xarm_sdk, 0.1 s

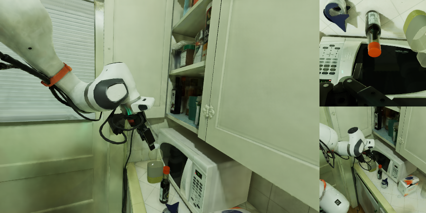R 477 45 292, 43 -9 -90, 28 96 4, 88. Camera 134 -337 525, 71 69 -12, 70 -71 7
arm.set_servo_cartesian([476.6, 45.4, 292.2, 177.7, 25.8, 162.5])
arm.set_gripper_position(849)

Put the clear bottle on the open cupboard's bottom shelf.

arm.set_servo_cartesian([492.0, 72.1, 272.1, 177.8, 32.2, 158.1])
